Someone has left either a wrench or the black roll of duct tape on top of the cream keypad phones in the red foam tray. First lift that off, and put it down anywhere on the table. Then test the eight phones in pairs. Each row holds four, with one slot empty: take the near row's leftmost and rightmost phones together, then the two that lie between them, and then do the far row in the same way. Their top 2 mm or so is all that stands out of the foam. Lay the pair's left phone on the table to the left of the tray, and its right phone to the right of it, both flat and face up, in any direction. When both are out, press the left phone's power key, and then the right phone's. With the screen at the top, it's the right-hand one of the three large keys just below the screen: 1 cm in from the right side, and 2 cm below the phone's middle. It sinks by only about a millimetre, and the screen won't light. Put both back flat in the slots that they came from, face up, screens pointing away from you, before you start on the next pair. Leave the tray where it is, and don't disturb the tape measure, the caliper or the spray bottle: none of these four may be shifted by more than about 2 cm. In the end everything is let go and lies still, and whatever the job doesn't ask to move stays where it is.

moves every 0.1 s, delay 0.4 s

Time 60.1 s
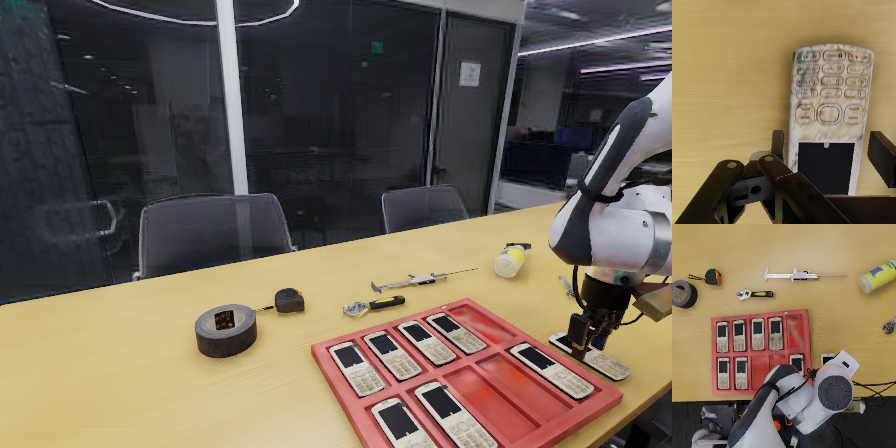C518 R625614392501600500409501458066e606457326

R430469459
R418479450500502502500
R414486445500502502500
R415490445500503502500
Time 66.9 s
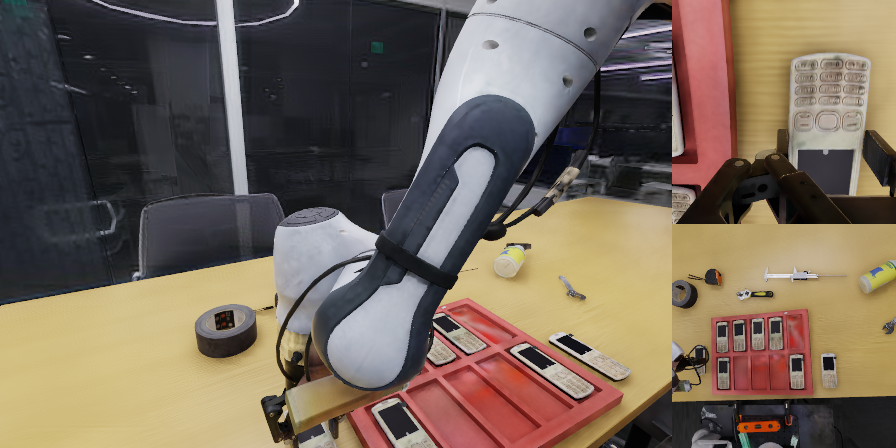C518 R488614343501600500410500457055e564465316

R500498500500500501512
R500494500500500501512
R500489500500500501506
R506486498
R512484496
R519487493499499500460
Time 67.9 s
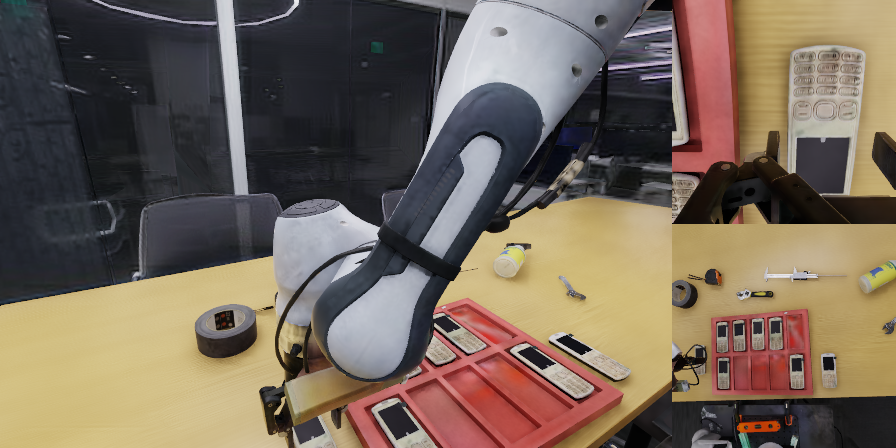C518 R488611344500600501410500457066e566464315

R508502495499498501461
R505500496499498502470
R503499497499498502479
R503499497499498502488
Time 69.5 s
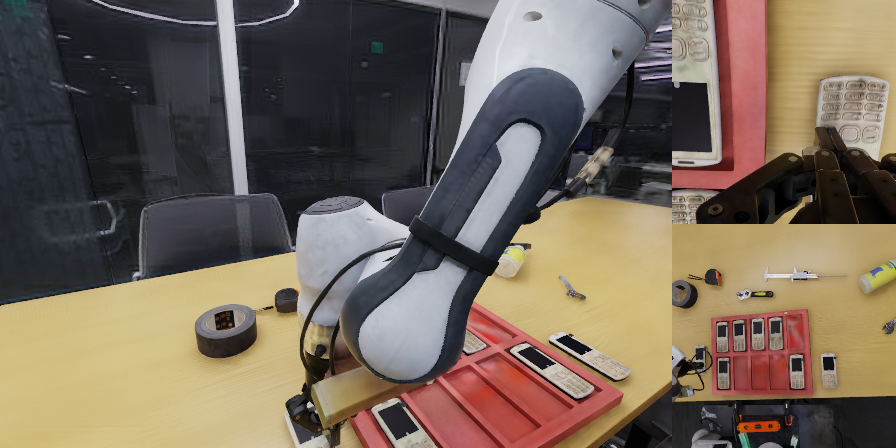C518 R495611342500600500410500456000e570461313

R496508502
R496510502
R496512501
R496513502
R496513502
R496513503
R496512503
R496510504
R496509504
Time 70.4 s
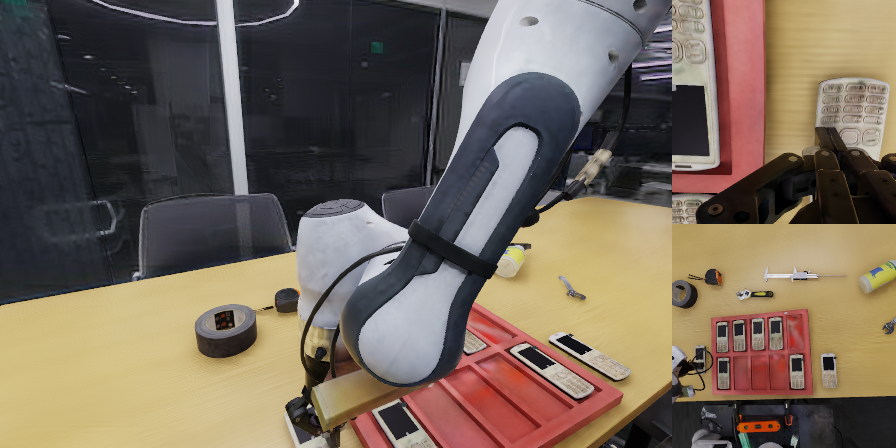C518 R495612341500600499410500456000e569461314

R496508504
R496508504
R496508504
R496508504
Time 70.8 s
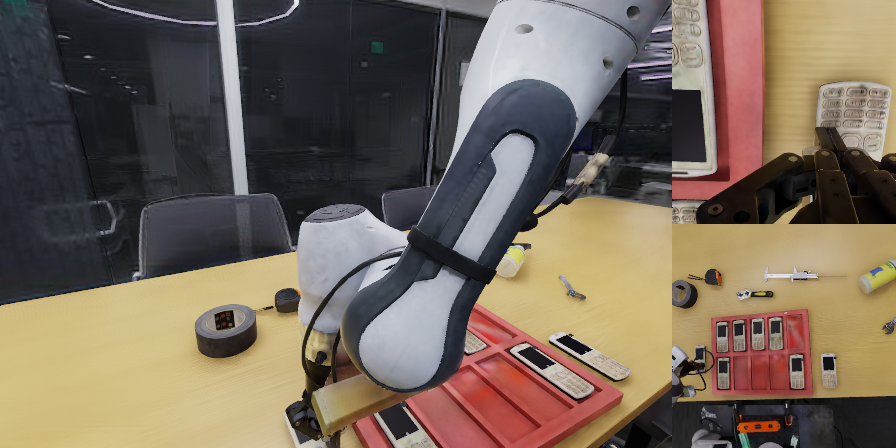C518 R495613341500600499410499456000e568462314

R497507504
R498507503
R499507502
R499507501
R500507501
R500507501
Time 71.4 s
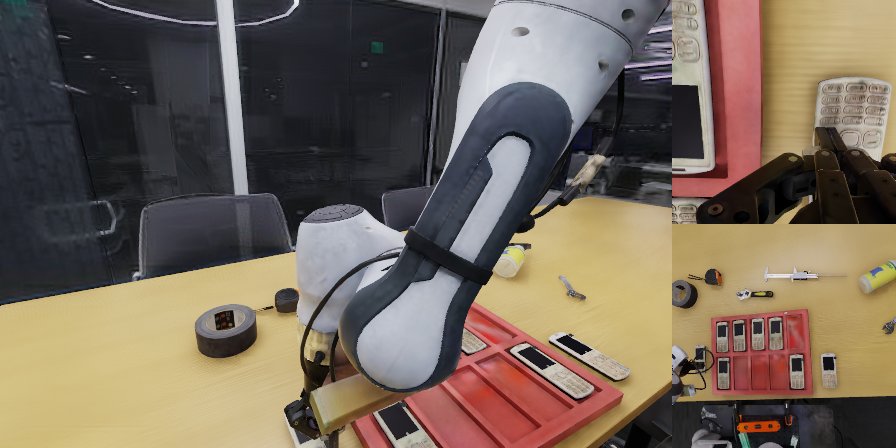C518 R494613342500600499410500455000e568462314

R500507501
R500507501
R500507501
R500507501
R500507500
R500507500
R500498501
R500488501
R516477506
R533467510
R561466517
R584467521
R599474521
R605480520
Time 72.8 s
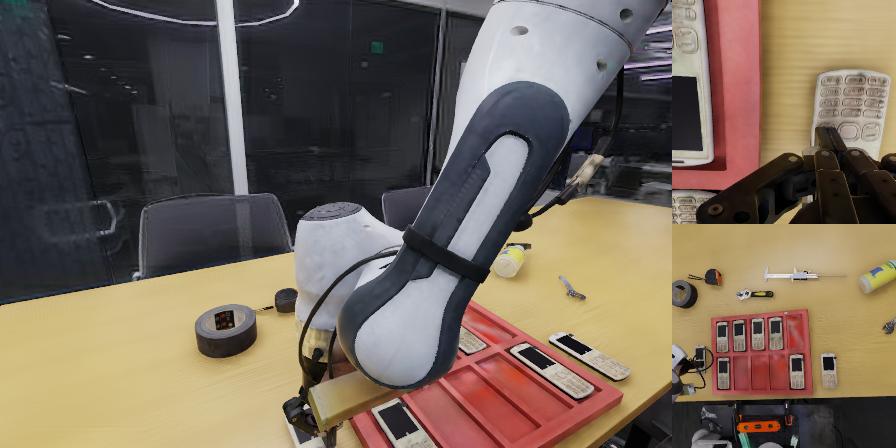C518 R494612344499600500410499455000e569461314

R604484519
R602486519
R600487519
R598488519
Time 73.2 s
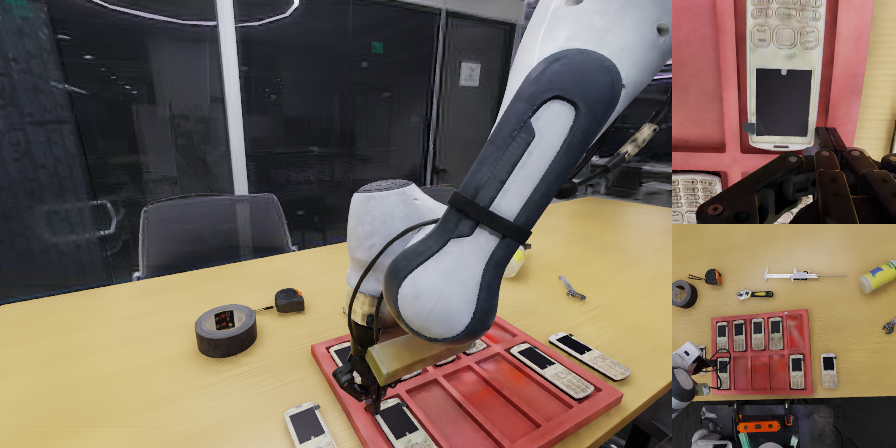C518 R514607353501600499410501456000e580456312

R596489519501500502500
R594489519
R593490519
R591491519
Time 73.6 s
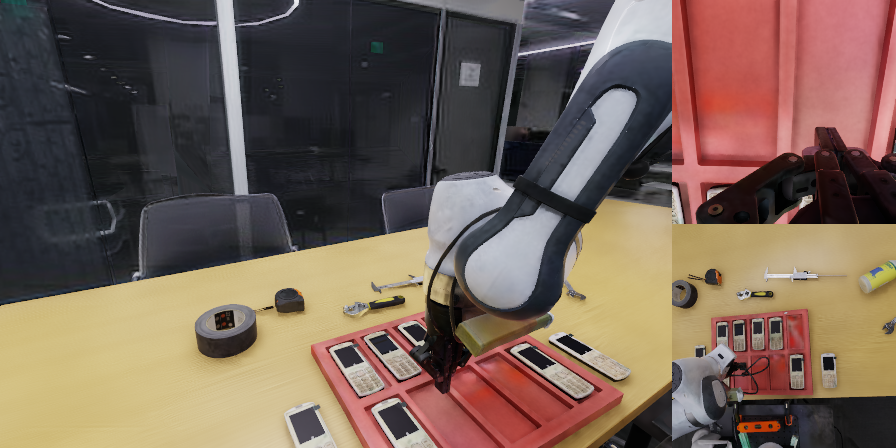C518 R544606362502600499410501456000e592451308

R590491519
R589492520501500502500
R588493521
R586493523
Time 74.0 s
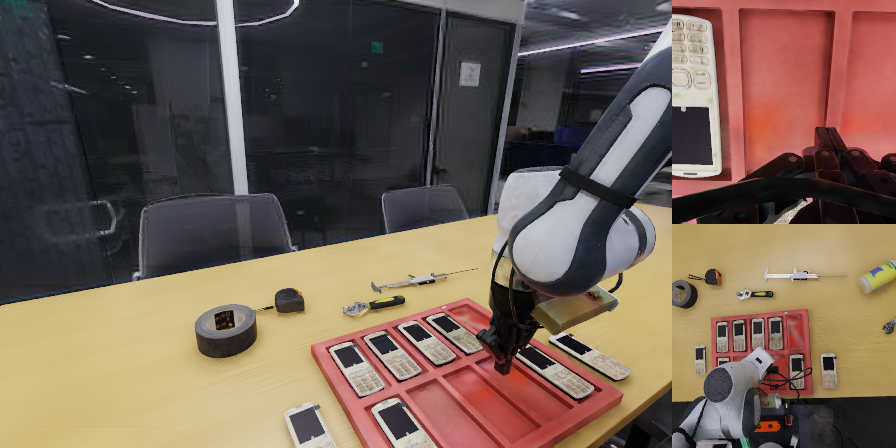C518 R573605371502600499410501457000e600450306

R583495525
R582499526
R567509521
R553517517
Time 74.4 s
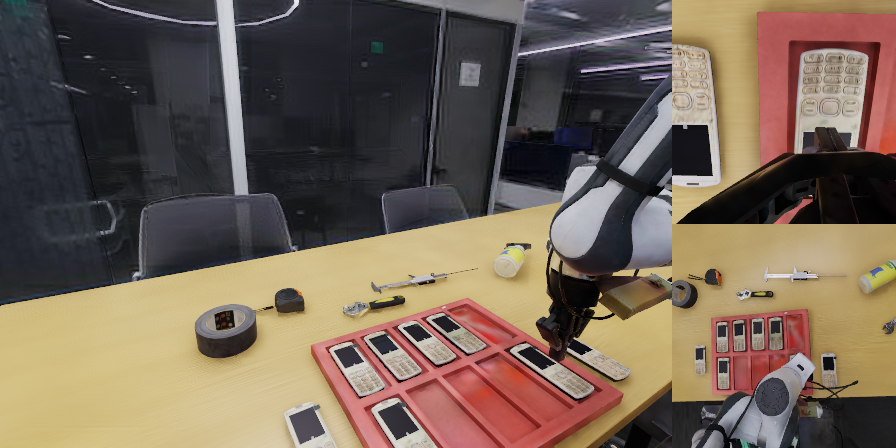C518 R602604379501600500410501457000e607450307

R528524510
R511527506
R500520504
R496512503
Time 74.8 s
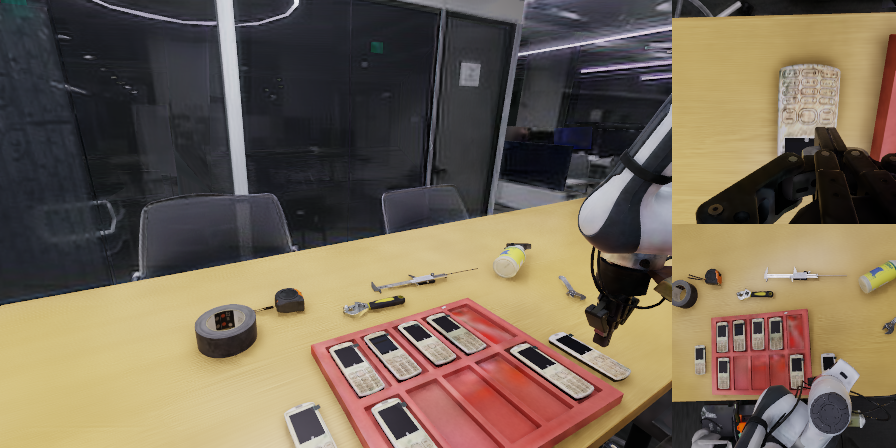C518 R627604387501600502409502458000e611451312

R496504503
R497499502
R497497502
R497497501
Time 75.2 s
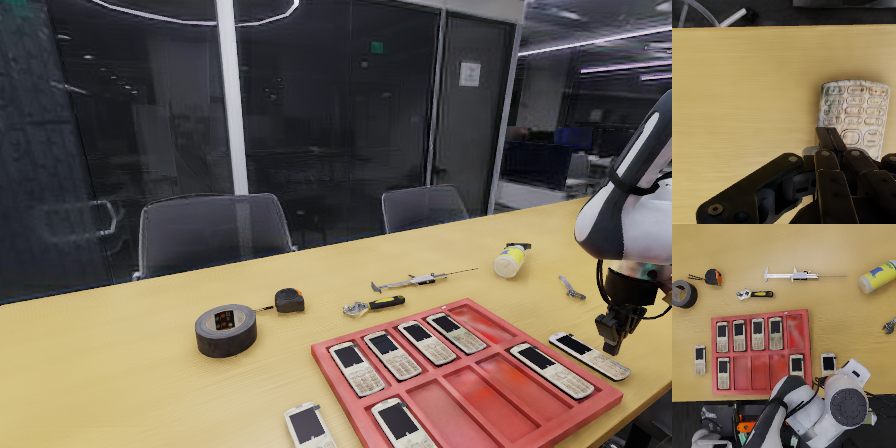C518 R633610388501600499410501457000e610455321

R497498500
R498498499
R498498499
R499498499
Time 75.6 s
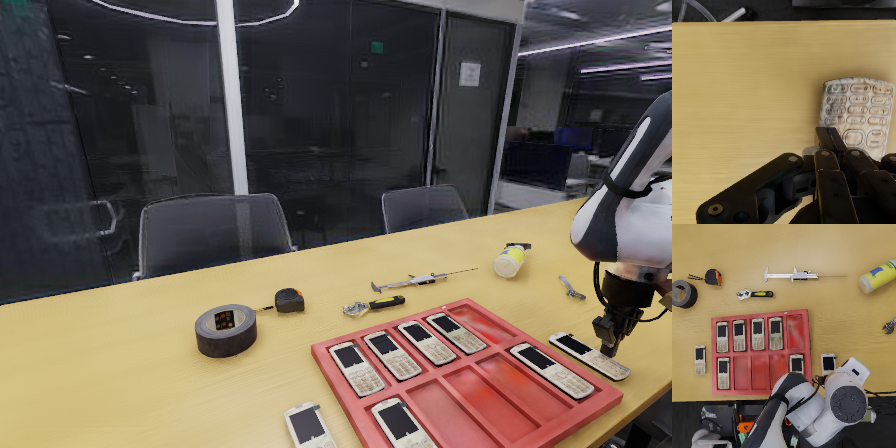C518 R633612389501600499410500457000e610455323

R499498499
R499498499
R499498498
R499499498
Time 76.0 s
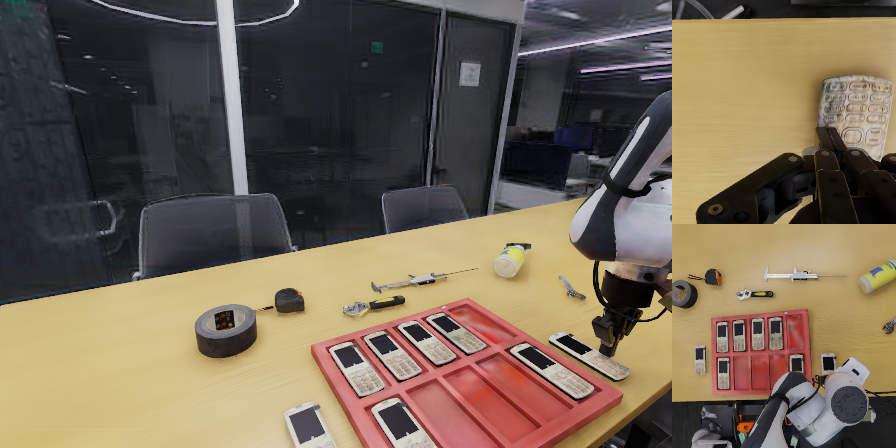C518 R632611389500600500410500457000e610455323

R499499497
R499500497
R499500497
R500500498
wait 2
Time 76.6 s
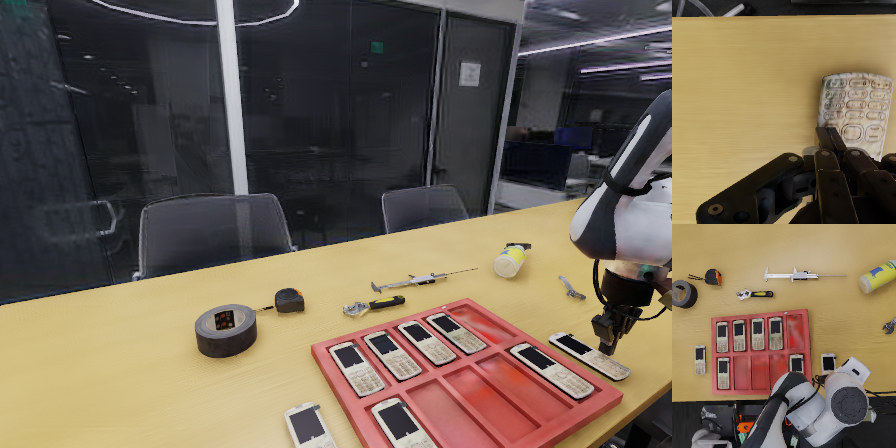C518 R632611389500600500410500457000e610455322

hold
R501502501
R501505503500501500500
R501507503
R501508503
R501510503
R502511503
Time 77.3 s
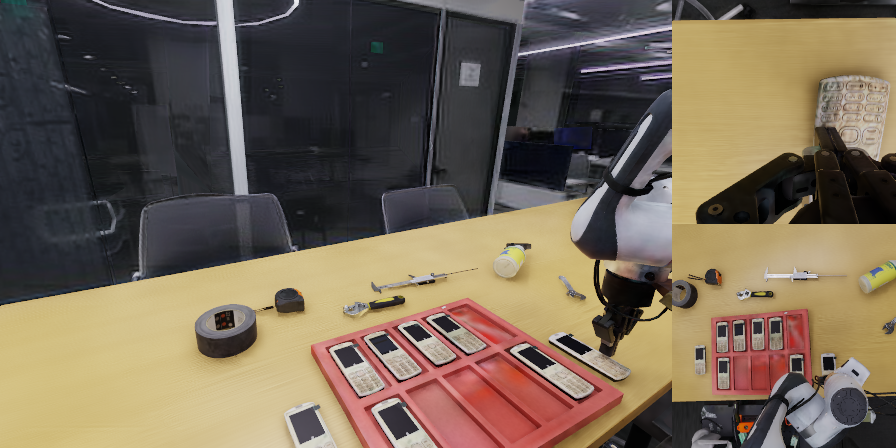C518 R632611389500600500410500457000e610455322

R502513503
R503514504
R503512504
R503511504
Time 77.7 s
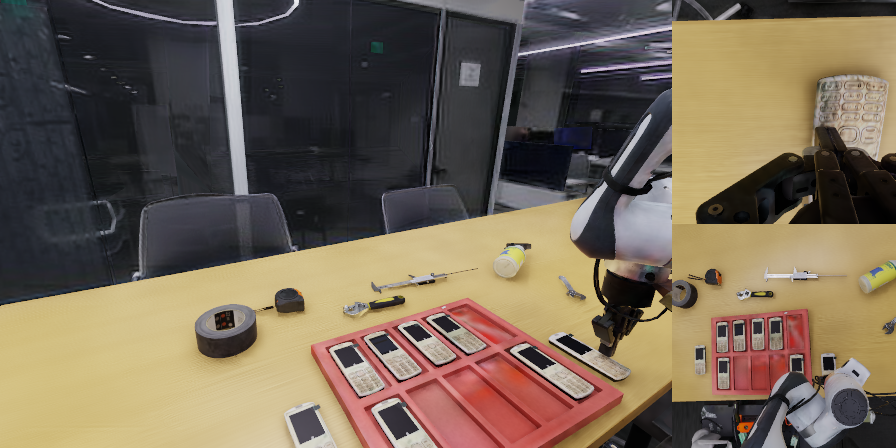C518 R631611388499600500409499458000e610455322

R503509505
R503509505
R503509505
R503509505
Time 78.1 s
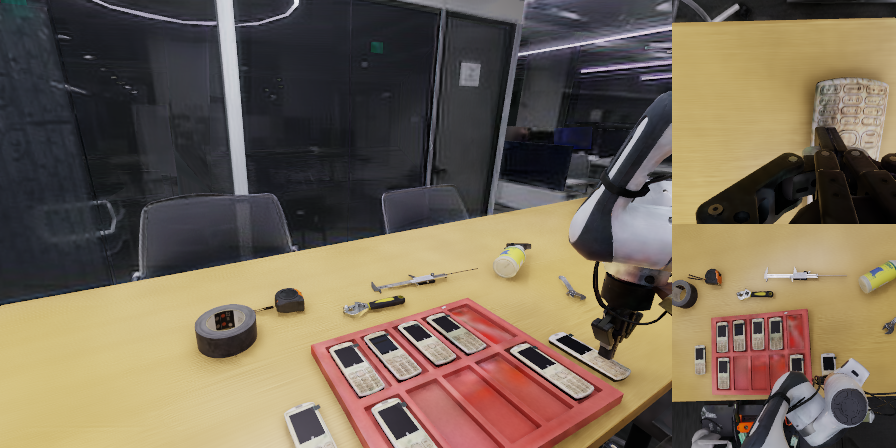C518 R631612388499600500409499458000e610456323

R503509504
R503508504
R503508504
R503508504
R503508504
